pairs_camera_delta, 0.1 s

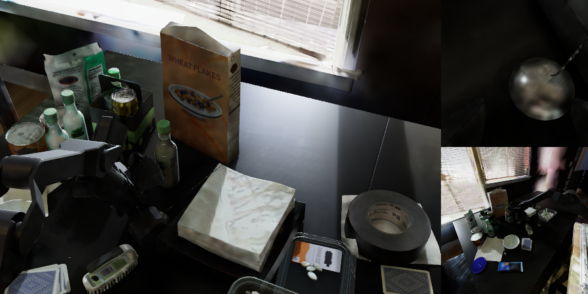R -141 137 957, 40 49 77, 56 54 -63, 49. Camera 762, 1 -76 -65

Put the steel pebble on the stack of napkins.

position x=+3 y=+3 z=+0 rotation rx=-0.6 ry=+0.0 rz=+0.8 grip=-1
